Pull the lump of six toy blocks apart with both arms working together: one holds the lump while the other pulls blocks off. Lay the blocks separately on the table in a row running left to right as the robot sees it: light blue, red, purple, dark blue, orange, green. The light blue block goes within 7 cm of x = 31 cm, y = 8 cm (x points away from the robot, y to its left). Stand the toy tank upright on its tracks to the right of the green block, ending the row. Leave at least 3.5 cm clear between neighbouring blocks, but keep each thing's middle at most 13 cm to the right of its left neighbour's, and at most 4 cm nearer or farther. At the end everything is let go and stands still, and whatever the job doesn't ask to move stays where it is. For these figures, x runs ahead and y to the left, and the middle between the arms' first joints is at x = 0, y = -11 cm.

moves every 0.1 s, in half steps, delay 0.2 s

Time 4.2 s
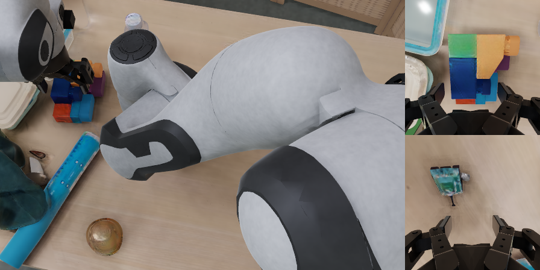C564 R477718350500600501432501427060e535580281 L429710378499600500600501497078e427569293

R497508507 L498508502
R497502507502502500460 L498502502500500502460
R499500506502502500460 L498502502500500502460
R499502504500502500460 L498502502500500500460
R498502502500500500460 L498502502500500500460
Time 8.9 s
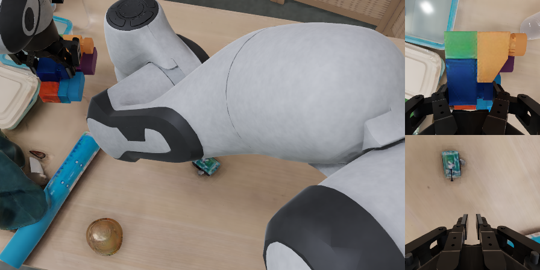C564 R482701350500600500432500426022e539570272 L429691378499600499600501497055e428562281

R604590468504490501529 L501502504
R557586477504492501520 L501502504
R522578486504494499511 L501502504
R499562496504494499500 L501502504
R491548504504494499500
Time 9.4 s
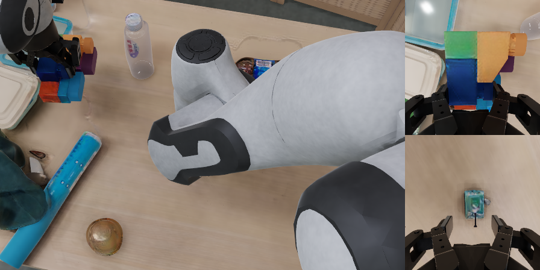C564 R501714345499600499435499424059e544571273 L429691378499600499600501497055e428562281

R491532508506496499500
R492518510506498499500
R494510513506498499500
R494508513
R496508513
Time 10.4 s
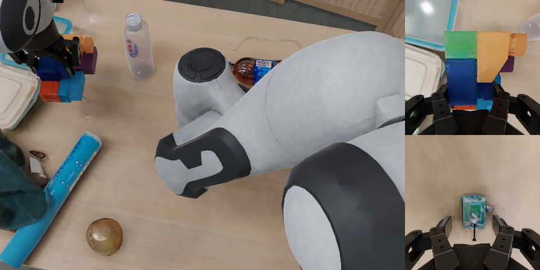C564 R500721345499600501438500422060e543574277 L429691379499600499600501497055e428562282

hold
hold
hold
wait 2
R500498500500500500460
R500498500500500500460
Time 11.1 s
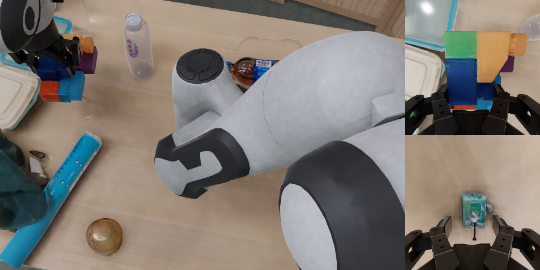C564 R500721345499600501438501422060e542574278 L429691379499600499600501497055e428562282

R500498500500500500460
R500498500500500500460
R500498500500500500463
R500500498500500500469
R502500498500500500469
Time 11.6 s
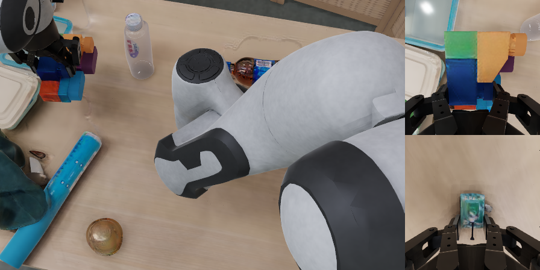C564 R500721345499600501438501422031e542574277 L429691379499600499600501497055e428562282

R502500498500500500469
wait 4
R502468498
R502438498
R512392490
R526354475
R568366440496488499490
R609392410496478499490
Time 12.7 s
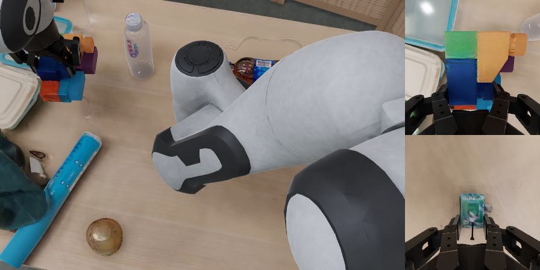C564 R500715347499600503437501422031e543571274 L429691379499600499600501497055e428562282

R640436382496472499490
R656470367496470499490
R656488365498468498490
R650492370500468500490
R647492374502468502490
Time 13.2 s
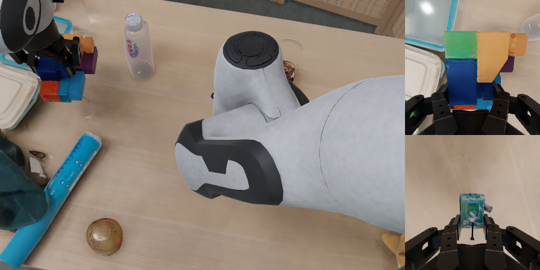C564 R522700332499600500448500414031e547559251 L429691379499600499600501497055e428562282

R646488379502468502490
R646488381504470501490
R645488383504470501490
R641488384504470501490
R637490387505470503490
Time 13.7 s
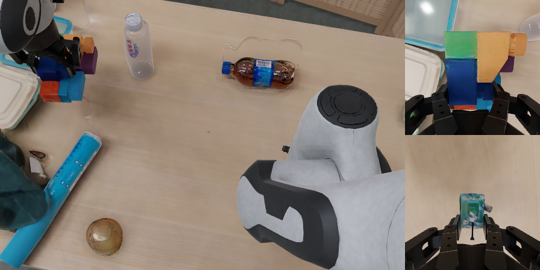C564 R547701313500600499463499407031e549555235 L429691379499600499600501497055e428562282

R614490405505472503490
R591490422506476501490
R554492451506482499490
R525492471504488499490
R507494484504492499490
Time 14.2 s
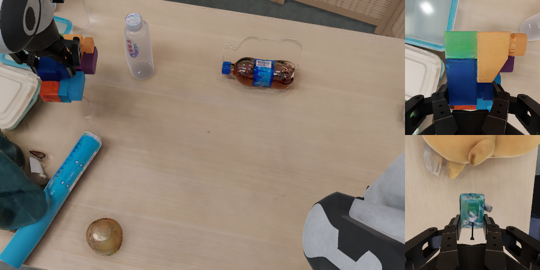C564 R571700296498600499478499403031e550554220 L429691379499600499600501497055e428562282

R502496489502494500490
R502498489
R502498489
R502498491
R499498494
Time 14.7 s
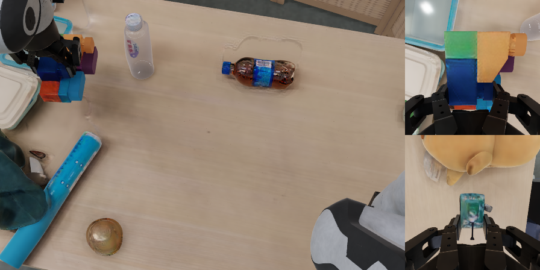C564 R572700295498600500480500402031e549555218 L429691379499600499600501497055e428562282

R497498496
R495500497e505500495
R497500494e507500497
R497502494e512500498
R497502494
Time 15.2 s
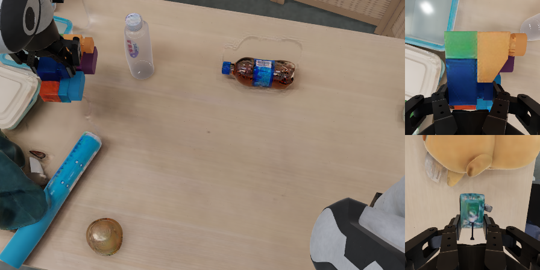C564 R572699294499600501481501402031e547555217 L429691379499600499600501497055e428562282

R497502496
hold
hold
hold
hold
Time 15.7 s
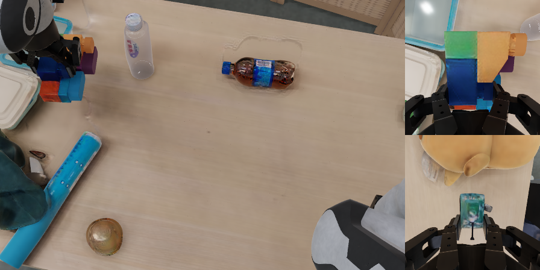C564 R572700293498600500482500402031e548555216 L429691379499600499600501497055e428562282

hold
hold
hold
hold
hold
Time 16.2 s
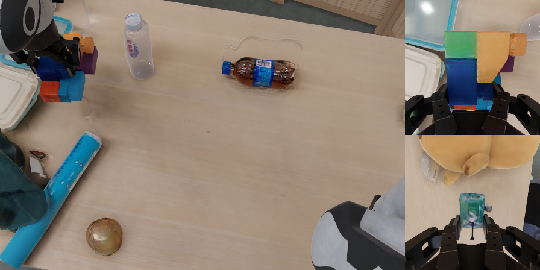C564 R572700293498600500481499402031e549555218 L429691379499600499600501497055e428562282

R501528504
R501556504
R501580504
R500600500
R499596496
R500588498
R500568500
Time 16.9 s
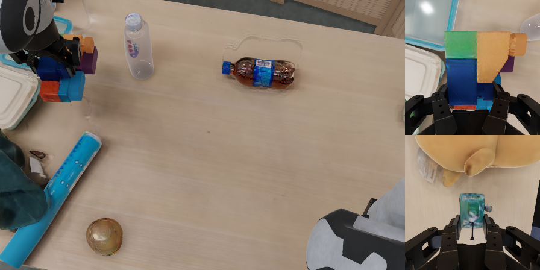C564 R572709294498600501481501402031e553555229 L429691379499600499600501497055e428562281

R503554506
R504540509
R504532509
R504522509
R503516507
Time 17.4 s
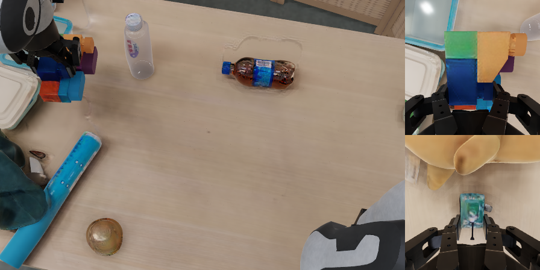C564 R571718293498600500481499402031e558557244 L429691379499600499600501497055e428562281

R505512505
R505510505
R505508505
R505508503
R502506502
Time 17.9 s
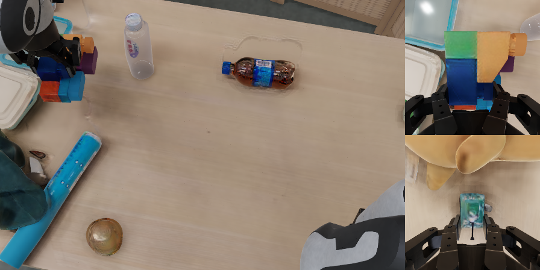C564 R572719293498600500481500402031e559558247 L429691379499600499600501497055e428562281

R498504502
hold
hold
hold
hold
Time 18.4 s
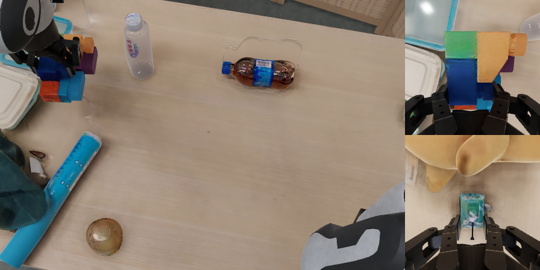C564 R572720294498600500481500402031e560558248 L429691379499600499600501497055e428562281

hold
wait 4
R502496498498500500525 L521490492500516500490
R502496498498500500525 L541480482500530500490
R502496498498500500525 L564470472500548500490
R502496498498500500517 L578460463500558500490
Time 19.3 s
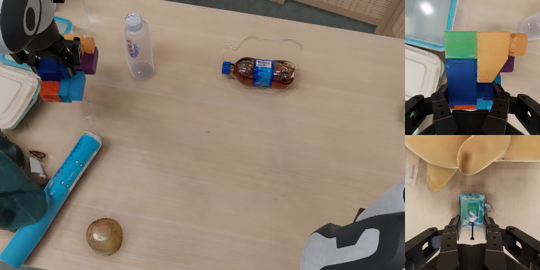C564 R572720294498600500481500402035e560558248 L430691378499600499600501494055e429562281

R500466498498500500508 L583456456498564500490
R500438498 L585454453498568500490
R494394509502498502500 L585456453496568503490
R485358519507496503500 L585458455496568503490
R463362540530478517500 L588462457496568501490
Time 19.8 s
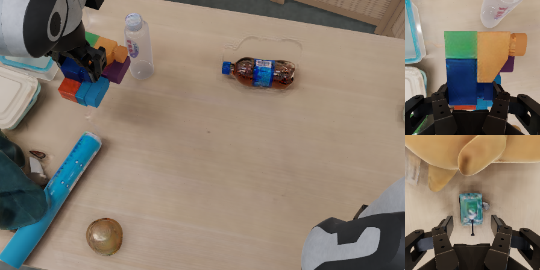C564 R572717294498600499480498402056e557557243 L445685374499600502592502461055e431559274

R440380558551460531500 L588464461494568501490
R418410572567444542500 L589468465494568501490
R407434581574434549500e554506439 L592470468494568501490
R399444590579428552529 L593472474494568501490
R395448603586426555529e588500526 L596472478494568501490
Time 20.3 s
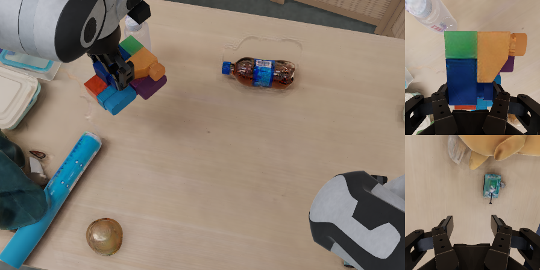C564 R566696304485598515493514401056e550555218 L461678368498600503569503427055e434557268

R390444620592424558526e578500567 L599472483494568501490
R385438634597420561517e557498607 L599474487494568501490
R385434648602418564508e534500656 L600474489494568501490
R389434657606418563500e511508708 L600476491494568501490
R399438664608422563500e485524755 L600478493494568501490
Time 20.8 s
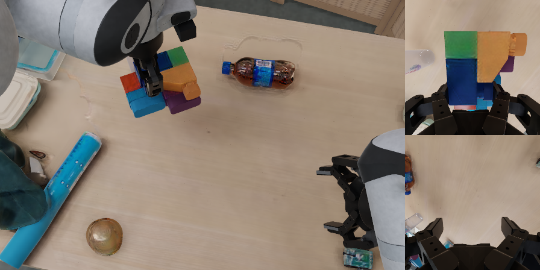C564 R551688314449578536516550415085e559555218 L479674364499600504534504406055e437557265

R411450663605426560500e469548791 L603482495492568501490
R421466655598430555500e461578809 L595488498492562501490
R427488644591434550500e456608805 L587492500492556501490
R436510622573442539500e461620766 L560498505492540501490
R442526601557450530500 L536504507492524501490
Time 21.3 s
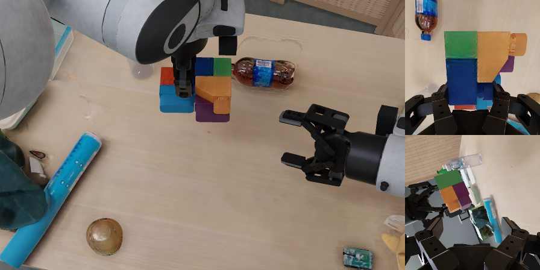C564 R530669338408519534510596473085e559559248 L497669361500600505492505400055e440557266

R462534566534468518500 L516506509492514501490
R482528542520484510500 L508506509492508501490
R499520525509494504500 L507506507492508501490
R507510515507500503500 L507504507493506503490
R506506511 L507504507494504501490
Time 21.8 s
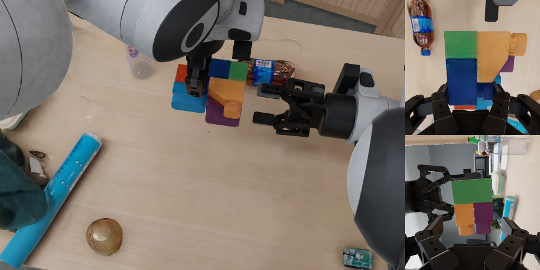C564 R522671349401502516501600497085e555572276 L501669361500600504484504401055e441558268

R503506507 L507504507
R499510506 L505504503
R497510505
R496508503
R498504502 L499496496
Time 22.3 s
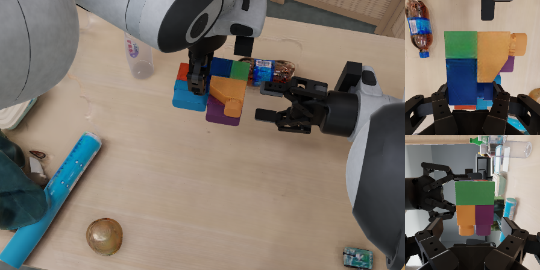C564 R523671350401500516500600499085e555573277 L501669362499600501482501402055e442559271

L499496496
L497496496
L497496496
L497496496
L497496496
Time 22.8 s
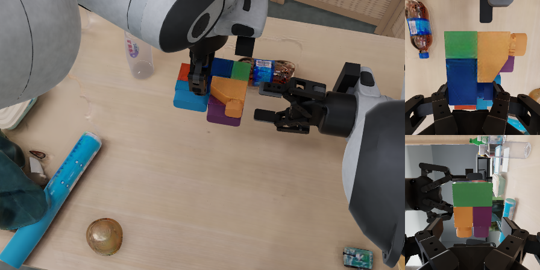C564 R523672351401500516500600500085e555574279 L502669362499600501481501402055e442559271

L497496496
R478500502 L497496496
R456500506 L497498496
R435502510 L497500496
R425506512 L497502496
R433510511 L497502496
R447510508497502494500 L499502496
R465510507497504494500
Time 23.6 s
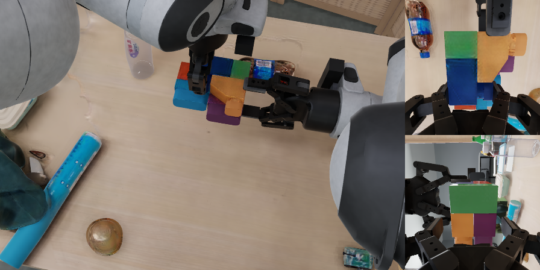C564 R515671353401498515498600501085e553574279 L501669362499600502481501402055e442559270

R476508504497504494500
R488506502497504494500
R494506501497504494500
R498504498497504494500
R498504498497504494500
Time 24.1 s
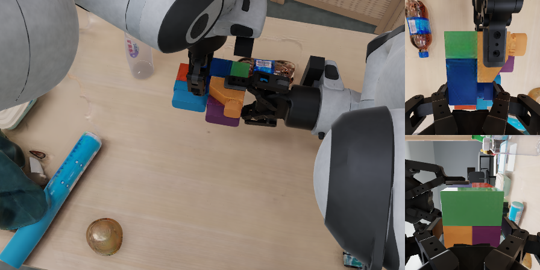C564 R509672354401498515498600501085e550575279 L501669362499600502482501402055e442559270

R498504498497504494500
R498504498497504494500
R495500497
R495496497
R497494496
R500496498
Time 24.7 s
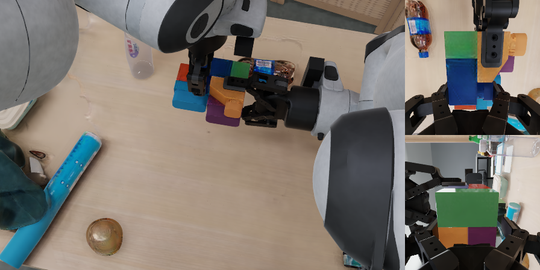C564 R508673354401501517501600500085e550574278 L501669361499600501482501402055e442559270

hold
hold
hold
hold
hold
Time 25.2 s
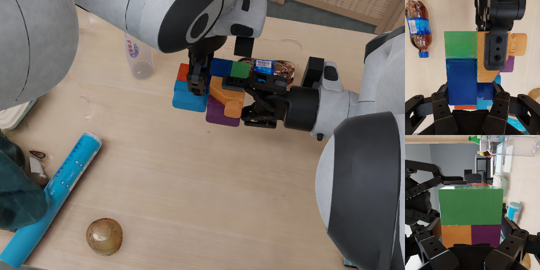C564 R508672354402501517501600500085e550573277 L501669361499600501482501402055e442559270

R502502502500500502460
R502502502500500502460
R502502502500498502460
R502502502500498502460
R502502502500498500460
R500504502500498500460
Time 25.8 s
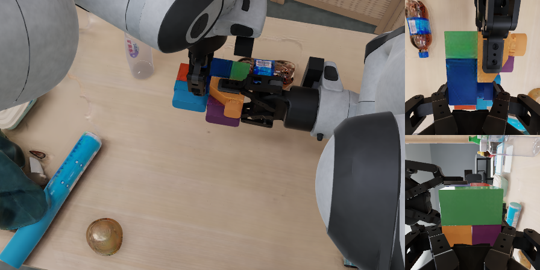C564 R508672354402501517501600500060e550573277 L501669361499600501482501402055e442559270

R500504502500498500460
R500504502500498500460
hold
hold
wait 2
L501498504508498499490
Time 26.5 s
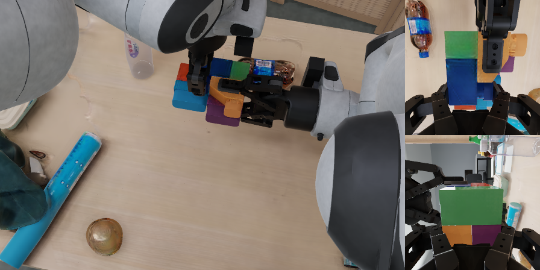C564 R508672354402501517501600500059e550573277 L501669362499600502482501402055e442559270

L500496508516496497490
L499492514518496499490
R497500494 L495488519518496499490
R497498493 L495482529514498499490
R496498491 L497480539512500500490
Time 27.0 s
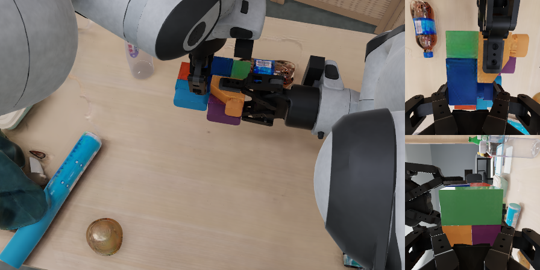C564 R509673355401501517501600500059e550574278 L502670363501600506484506402055e441559269

R496498491 L493468550508500500490
R496500489 L491456561504502501490
R496500489 L476426566500504502490
R498504490 L461402564495506505490
L461424544493506505490
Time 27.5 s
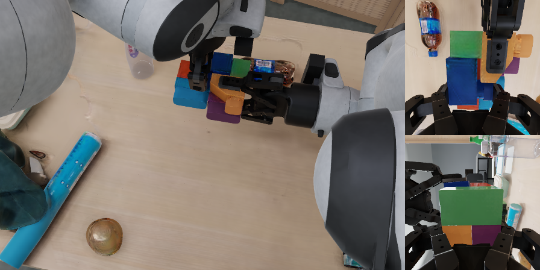C564 R508673354401500516500600500059e550574278 L502666367502599510485510402055e441558269

R505494503 L470456522493506505490
R505492505 L481486508493506503490
R505492505 L487502498493506503490
R505492505 L487504498493504503490
R505492505 L488504500492504501490
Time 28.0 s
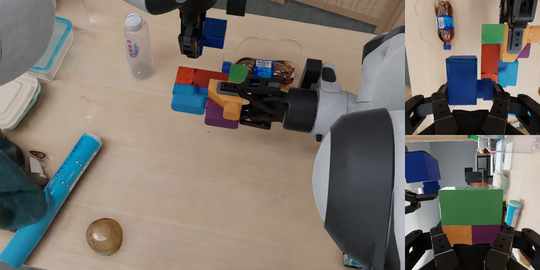C564 R508674353401500516500600499059e550574278 L498656372501600510484510402055e440558269

R503492504 L490502502494504501490
R500494502 L493502505
L497502507
L501504506
L503504504
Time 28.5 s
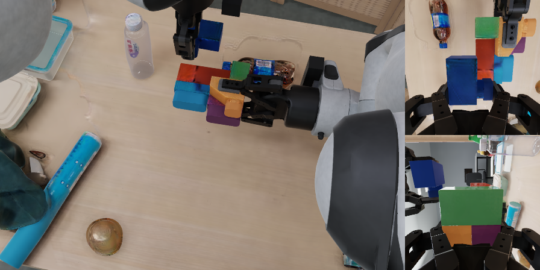C564 R509672354401501516501600500059e550573277 L497656372500600507481507402055e440558269

L502502502
hold
hold
hold
hold
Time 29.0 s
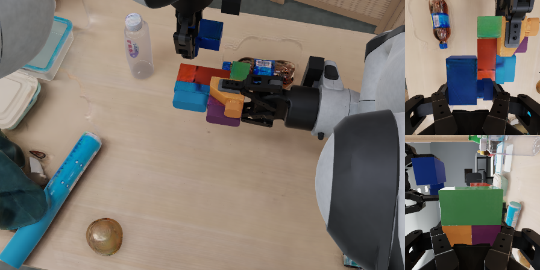C564 R508673354401501516501600499059e550573277 L497657373500600506481506402055e440558269

hold
L492496469
L483494442
L466490395
L450486355500500502490
L443490326
L440496312503500504490
L460534318503500504490
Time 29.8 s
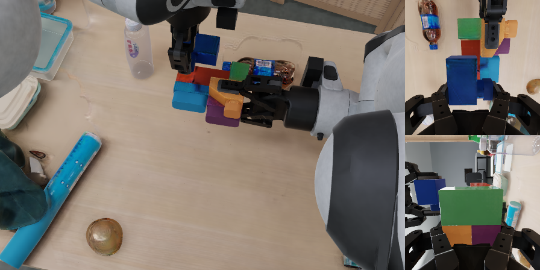C564 R508672354401501516501600500059e550573277 L494656359501600503481503402055e438556259

L483568332
L510606358503498504490
L529630385
L542642400504496501490
L548646410
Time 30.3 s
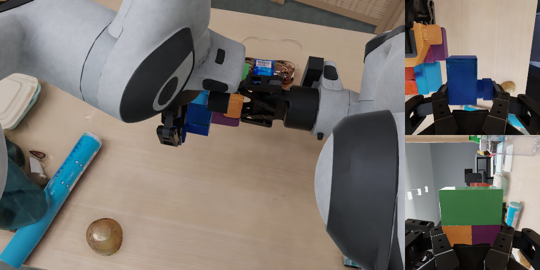C564 R508672354401501517501600500059e550573277 L494666331499600500480500402055e436555242

L551648417
L555652423502496498490
L545656439
L534662453
L521648474
